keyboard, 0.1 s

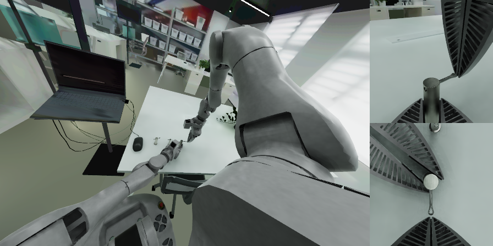R 223 593 532, 0 100 0, -16 0 99, 0. L 164 632 519, 48 36 80, 86 0 -51, 19. Base. Head -38 45. Camera 659, 20 61 77, 95 -31 0

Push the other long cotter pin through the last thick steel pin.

R> a3 s1 L> x19
